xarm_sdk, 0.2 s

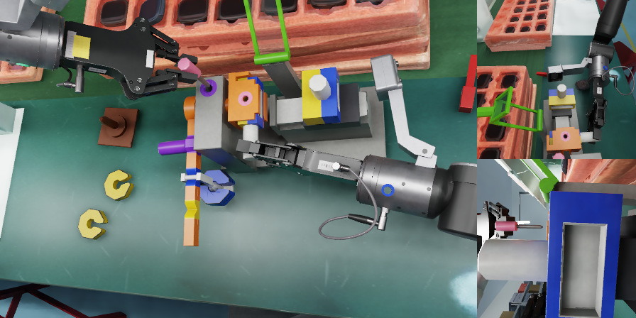R 286 -7 139, 20 98 0, 2 0 -100, 35. L 363 52 232, 5 -70 -71, -100 -5 -1, 15. Camera 149 -197 696, 21 34 -92, 8 -94 -34
right.set_servo_cartesian([286.0, -6.7, 138.9, -90.1, -1.1, -11.6])
right.set_gripper_position(422)
left.set_servo_cartesian([362.7, 51.6, 232.0, -179.0, -44.6, -87.7])
left.set_gripper_position(177)

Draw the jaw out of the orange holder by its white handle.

right.set_servo_cartesian([286.0, -5.6, 138.6, -89.6, -1.0, -11.6])
right.set_gripper_position(0)
left.set_servo_cartesian([366.2, 57.5, 215.7, -179.5, -44.5, -86.7])
left.set_gripper_position(0)
